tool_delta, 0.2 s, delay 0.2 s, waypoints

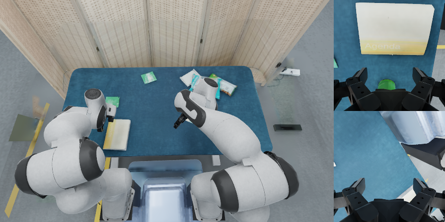R 73 989 444, -36 92 -17, -56 -36 -74, 85. L -375 1063 472, -14 99 0, -3 -1 -100, 80. Camera 1211, 0 89 46, 100 0 0

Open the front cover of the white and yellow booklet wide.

R474511541492493518500 L480490546500496501501
